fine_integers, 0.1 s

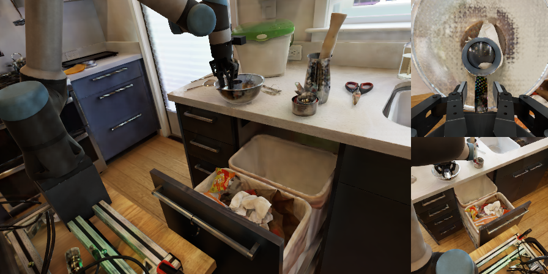R 580 -188 83, 5 -1 -100, -18 -98 0, 38. Camera -103 -733 382, 60 62 -51, 65 -75 -13
57958,-18779,8291,31232,-2762,812,3780

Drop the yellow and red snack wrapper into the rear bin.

57936,-18791,9776,31221,-2753,841,3773
